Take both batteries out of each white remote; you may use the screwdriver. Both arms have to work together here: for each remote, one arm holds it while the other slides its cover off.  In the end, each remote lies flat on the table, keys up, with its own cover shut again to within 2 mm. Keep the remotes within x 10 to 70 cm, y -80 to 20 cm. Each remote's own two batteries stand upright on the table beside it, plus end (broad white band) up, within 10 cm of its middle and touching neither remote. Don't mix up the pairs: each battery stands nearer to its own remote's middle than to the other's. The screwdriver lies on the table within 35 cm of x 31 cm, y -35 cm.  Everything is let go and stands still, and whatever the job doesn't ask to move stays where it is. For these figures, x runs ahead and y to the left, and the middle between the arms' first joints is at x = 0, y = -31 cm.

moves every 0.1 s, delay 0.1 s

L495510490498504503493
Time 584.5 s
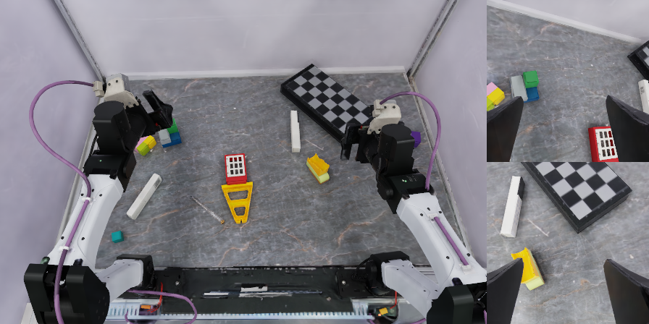C560 R565688378494540591600503505084 L430670392512530595594466499084

L490521481497509506493
L488525476496511508495
L489526471496515510492
L494524470497518511492
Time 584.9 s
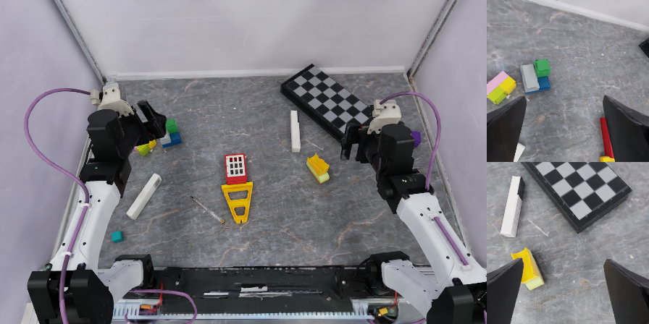C560 R565688378494540591600503505084 L425676387512535593595470499077

L496523472497518510494
L496527470496520511492
L496528469496521511493
L497526471497520510495
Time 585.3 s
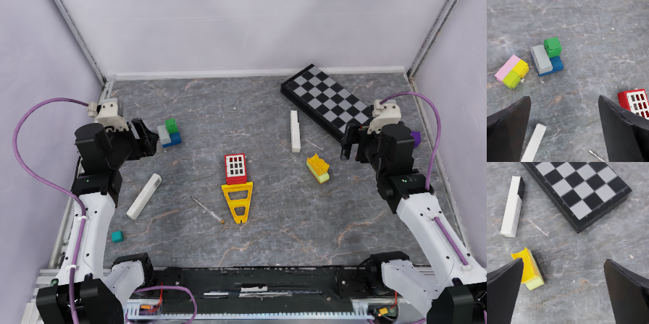C560 R565688378494540591600503505084 L421684380519540590597478489066

L498528468496521510492
L498528468496522510493
L499526470497520509495
L498529468496521509492
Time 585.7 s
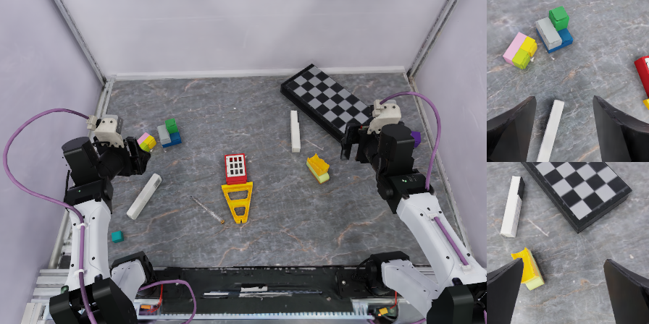C560 R565688378494540591600503505084 L415692372525547585597487478057

L501528468496522509492
L500526470497521508494
L505519477498517505500
L507518480498516503493
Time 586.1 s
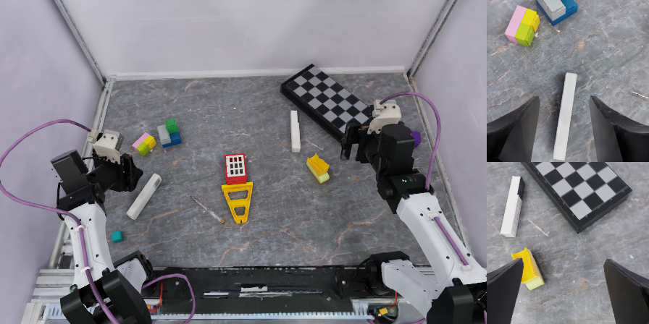C560 R565688378494540591600503505084 L411699364530554579594495467050

L507515482498515502493
L505515483498513501495
L506514484498512500500
L508510487499511499500
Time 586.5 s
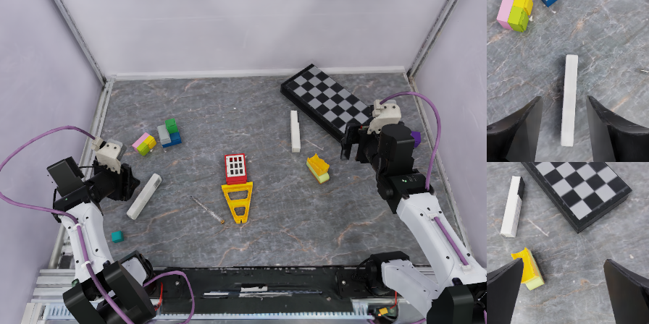C560 R565688378494540591600503505084 L410704360533558574591499459044

L509508488500510499500
L509508489500509498500
L508507489500509498500
L508508489499508497500
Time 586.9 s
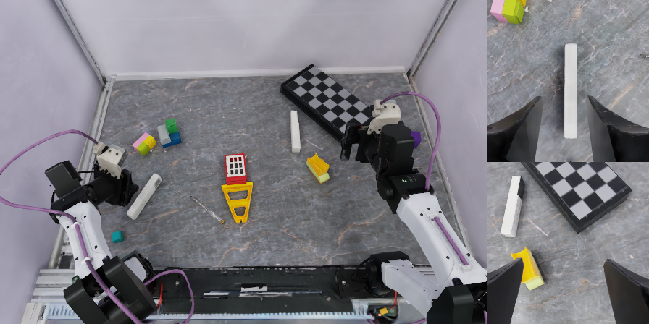C560 R565688378494540591600503505084 L409707358535560572589502454044

L509506491499507496500
L510503494500506496500
L511500496501506495500
L511499497501505495500
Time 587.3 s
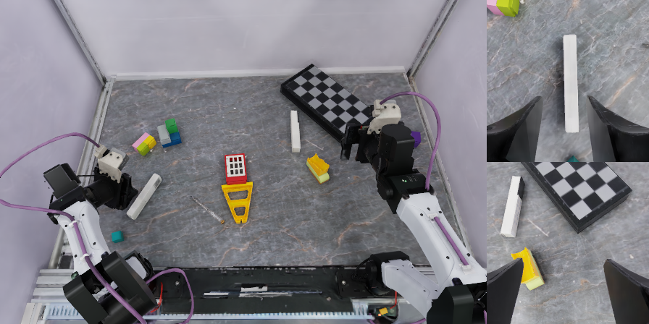C560 R565688378494540591600503505084 L408708356536562570588503452044

L511499497501504495500
L511498497501504495500
L509498497501503495500
L507499498501503496500
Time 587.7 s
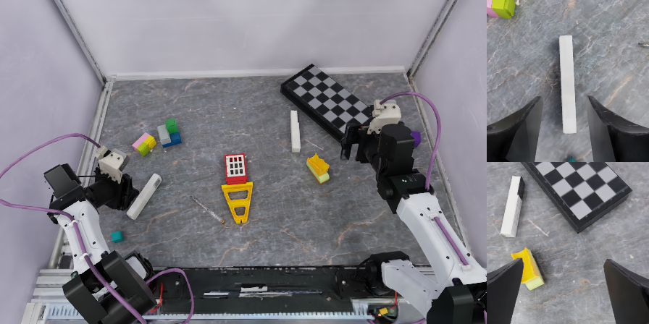C560 R565688378494540591600503505084 L409708356538561569587501450044

L504499499501501497500
L503500500
hold
hold
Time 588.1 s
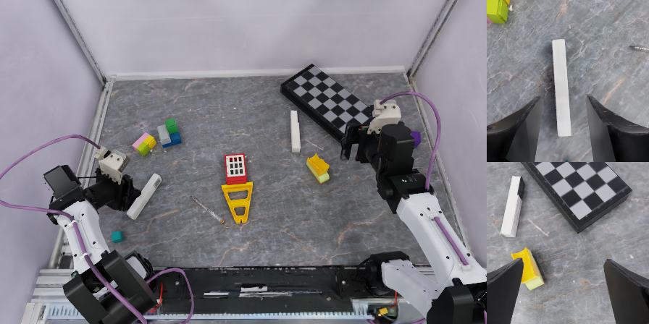C560 R565688378494540591600503505084 L411708355542559569586499449044

hold
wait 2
L498511501
L498522501
L497532501
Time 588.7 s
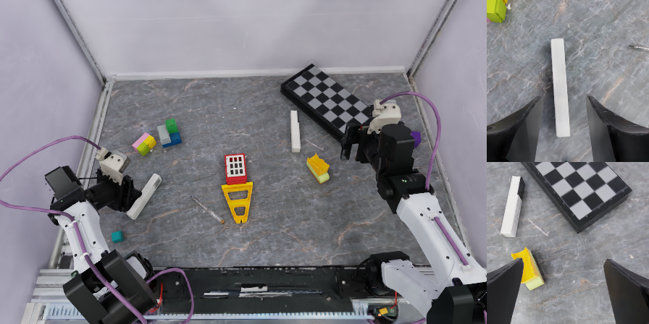C560 R565688378494540591600503505084 L411710355542559569586499449044

L495535503
L493522505502500502500
L492518507503500503500
L492514508504500504500
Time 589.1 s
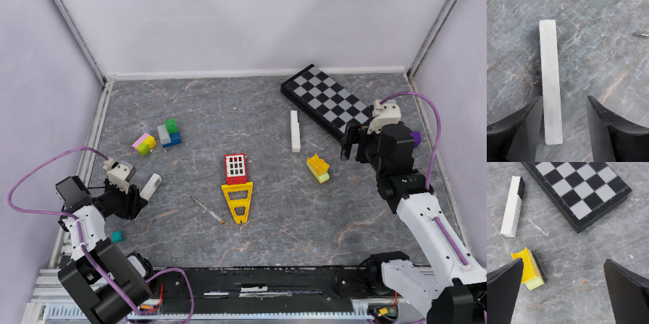C560 R565688378494540591600503505084 L412721354543560567586495449044

L493518506504500504500
L495513504503500503500
L493509506503500503500
L493507506503500503500
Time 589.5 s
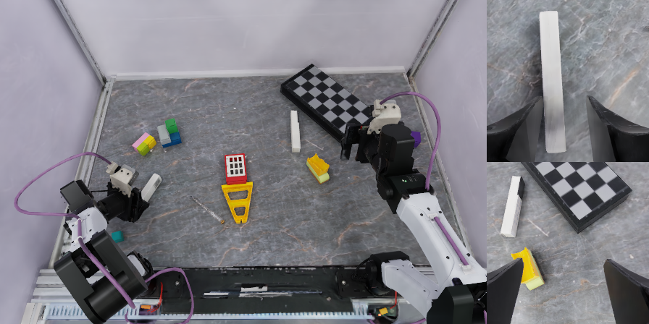C560 R565688378494540591600503505084 L412726354543560568586496449044

L494509504502500503500
L496510502
L495509503502500502500
L495509504502500502500
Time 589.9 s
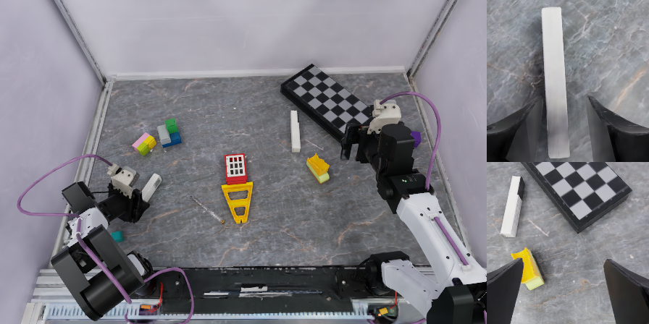C560 R565688378494540591600503505084 L411728355542560568586497449044

L495509503
L496505503502501502500
L495502503502501503500
L496500503502501502500
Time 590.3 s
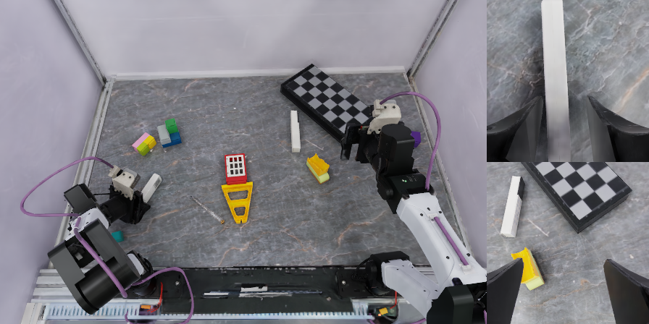C560 R565688378494540591600503505084 L411731355542560568586497450044

L496500503502501502500
L497500502
L497500502
L498499502
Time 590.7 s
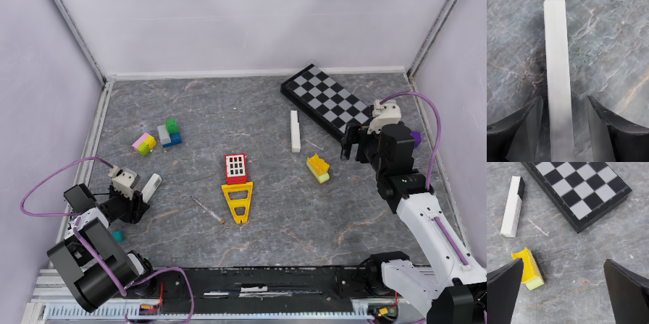C560 R565688378494540591600503505084 L410731355542560568586498449044

hold
hold
hold
L500498500500500500495
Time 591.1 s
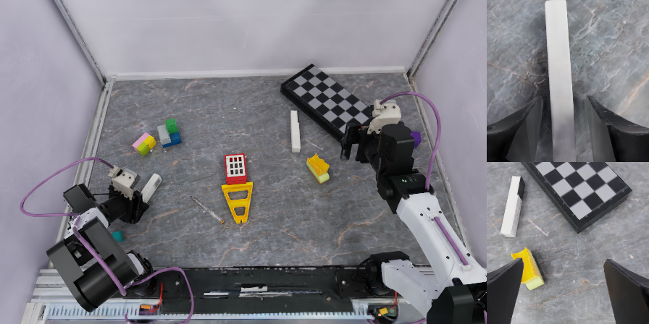C560 R565688378494540591600503505084 L410731355542560569586499449044

L499497500500500500495
R493501493501492499500 L499497500500500500491
R486501486502485499500 L500497500500500500491
R483501482503481499500 L505483499499500499491
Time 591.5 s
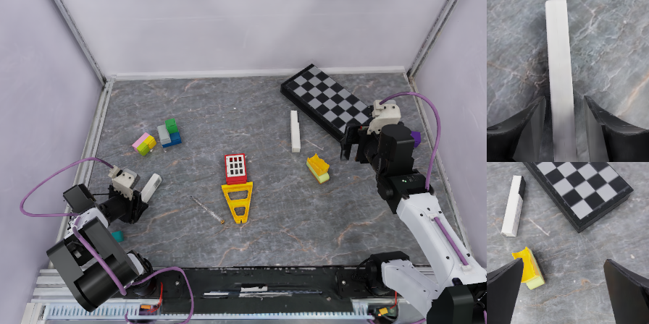C560 R564689377492541591600504507084 L410731355541560569586499449036

R482498482504480498500 L509469497498501497491
R482498484504480498500 L513455497498502496491
R485501489502484498500 L513463497497502495491
R485502488502483497495 L524470490493503491491
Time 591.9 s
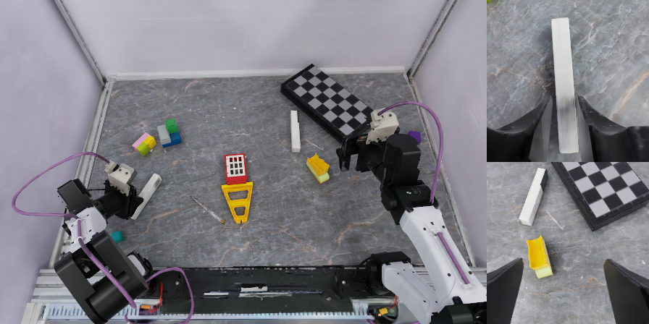C560 R560689372476537590597504525084 L410720357541558571585503448022

R484502486502482497495 L531475484489503488491
R483502484502481497500 L534470484489504487491
R481501481503479497500 L539471483488506485493
R479501480504476497500 L544478481486507482500
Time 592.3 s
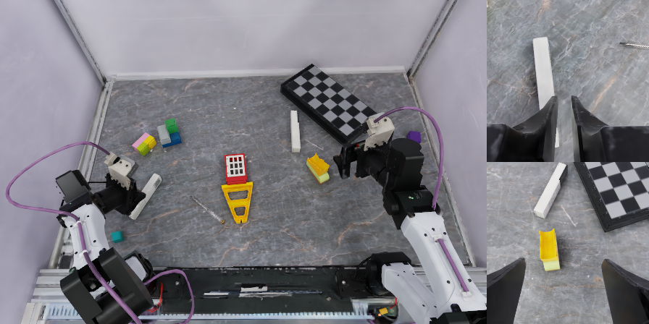C560 R556689369465537586593502537079 L417713354548558565583495444012

R482503482503480498500 L540488481486506483500
R480503481503478498500 L542492480485507483500
R478503479503477498500 L543493481485507483500
R481502482503480498500 L537493485487506485500
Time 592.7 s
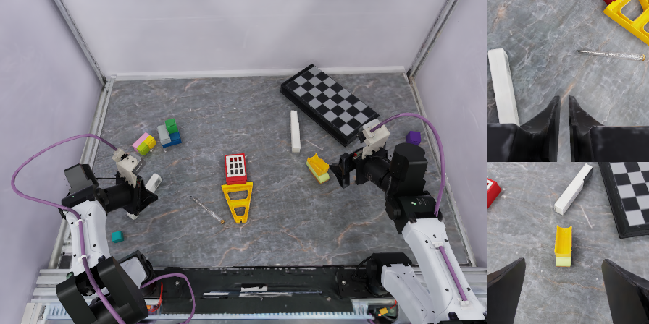C560 R551690364451535580585500553079 L428710350561557554576477439008

R481502480503478498495 L539493485486507485500
R480502478503477498495 L540493484484507484500
R483503481503480498500 L535494486486506486500
R481503479503478498500 L537494485484506486500
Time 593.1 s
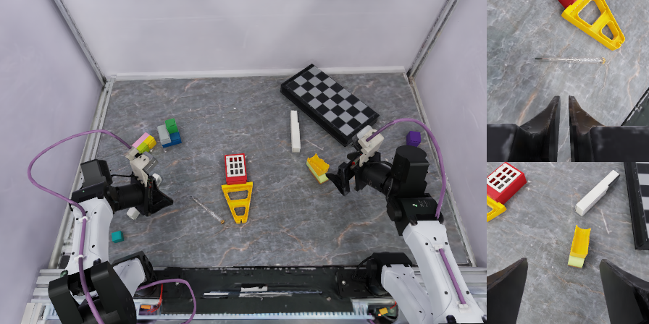C560 R547690359438534571574497567075 L440709346573554541565461435008

R479502477504476498500 L539495485483507485500
R482503480503480499500 L534496487486506488500
R481502478503478499500 L536498486484507487500
R480502477503477499500 L538498485483507487500
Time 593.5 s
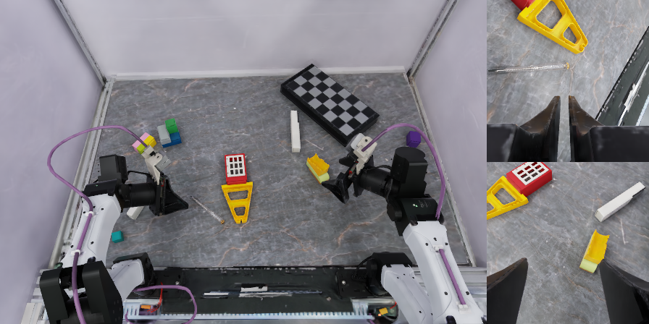C560 R542691354427533560561494579075 L451708342582550528554446436008

R482502479502480499500 L533499486485506489500
R481501478502478499495 L535498486483506489500
R479498476504476499495 L537497487483506488500
R481496480503479500500 L532498489485506490500
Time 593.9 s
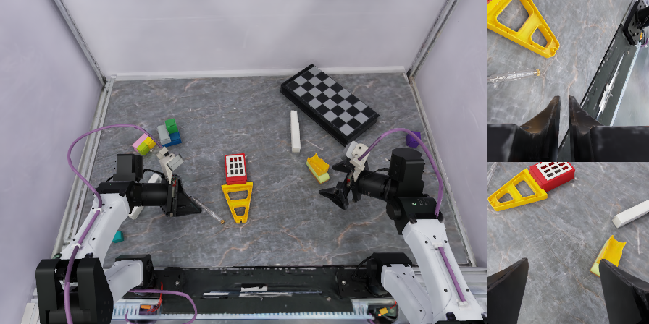C560 R538693349419534548548493587072 L461708338589544515543433439008

R480493479505477500500 L535498487483507490500
R479490478506476501500 L537495488483507490500
R481490480505479501500 L532496489486506491500
R480490478505478501500 L535496487484507491500
